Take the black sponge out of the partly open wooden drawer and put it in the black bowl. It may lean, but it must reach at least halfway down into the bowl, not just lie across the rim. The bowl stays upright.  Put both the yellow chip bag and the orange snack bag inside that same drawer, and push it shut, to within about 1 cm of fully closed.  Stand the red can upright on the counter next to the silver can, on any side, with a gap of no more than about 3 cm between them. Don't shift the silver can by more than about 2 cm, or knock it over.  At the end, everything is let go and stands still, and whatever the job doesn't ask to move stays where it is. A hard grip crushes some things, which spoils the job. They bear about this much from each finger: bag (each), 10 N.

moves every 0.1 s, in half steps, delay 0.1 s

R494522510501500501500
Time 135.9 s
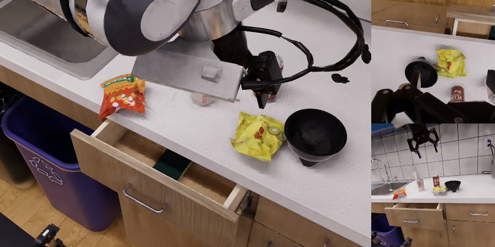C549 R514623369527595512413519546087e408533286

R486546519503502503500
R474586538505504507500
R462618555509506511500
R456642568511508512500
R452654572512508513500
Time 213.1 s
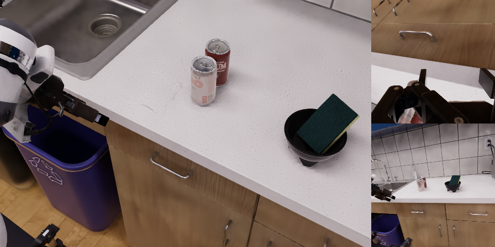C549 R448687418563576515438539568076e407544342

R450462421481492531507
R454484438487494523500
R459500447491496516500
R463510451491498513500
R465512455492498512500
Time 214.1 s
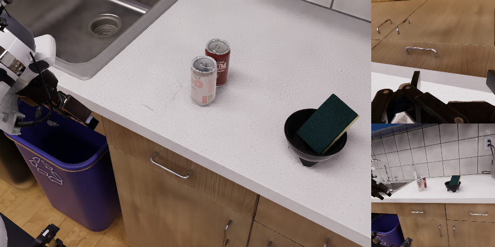C549 R443680407550586509429535561087e414536326

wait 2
R503502503
R504502504
R504502504
R506502502
R506502502
R506502502
R504502504
R504502504
R503502505
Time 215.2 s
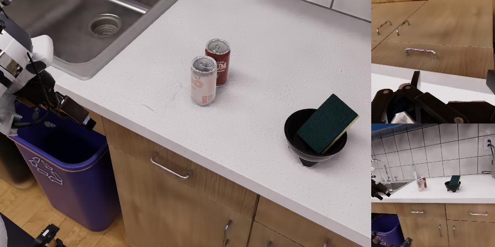C549 R442680407550586510429535561087e415535325

R502502504
hold
hold
hold
hold
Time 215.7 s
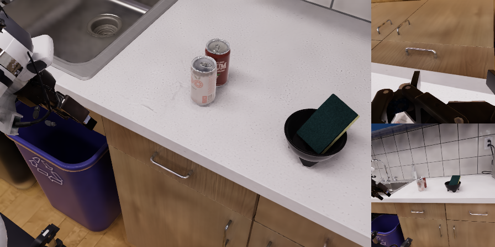C549 R442680407550586509429535561087e414536326

hold
hold
hold
hold
hold
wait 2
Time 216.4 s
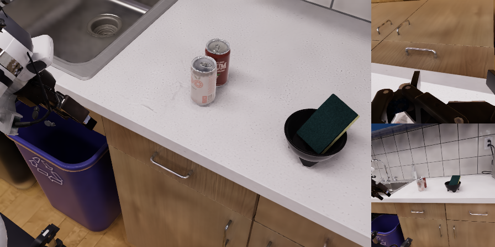C549 R442680407550586509429535561087e414536326

hold
hold
hold
hold
hold
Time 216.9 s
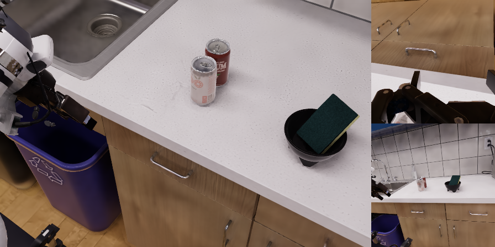C549 R442680407550586509429535561087e414536326

done
